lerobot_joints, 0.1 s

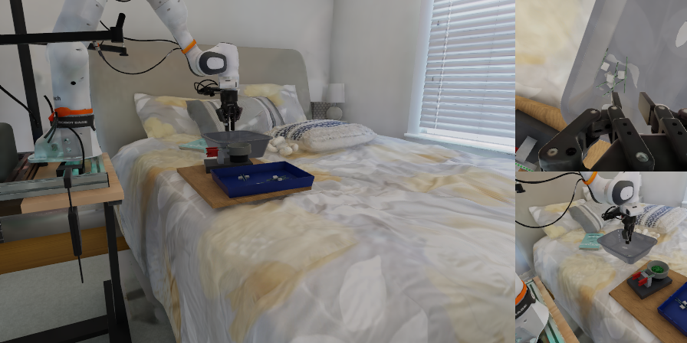R joints 15 25 -5 -119 5 145 71, 583 105 154, 1 3 -100, 91 42 3, 29. Camera 164 -1309 344, 35 90 -25, 93 -36 0
{"j1.pos": 15.0, "j2.pos": 25.0, "j3.pos": -5.3, "j4.pos": -119.3, "j5.pos": 5.0, "j6.pos": 145.0, "j7.pos": 70.8, "grip.pos": 33}

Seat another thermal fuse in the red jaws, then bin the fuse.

{"j1.pos": 13.5, "j2.pos": 24.9, "j3.pos": -5.8, "j4.pos": -118.6, "j5.pos": 3.1, "j6.pos": 143.3, "j7.pos": 64.5, "grip.pos": 32}
